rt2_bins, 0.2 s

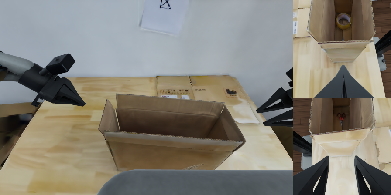R 289 -249 370, 6 70 -71, 100 -9 0, 37. L 329 239 370, -5 -70 -71, -100 9 -1, 0. Base. Camera 66 62 671, 69 -1 -72, 0 -100 1

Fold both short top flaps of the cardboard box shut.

0 125 133 112 132 129 125 255 130 121 114 125 128 130 255 128 128 128
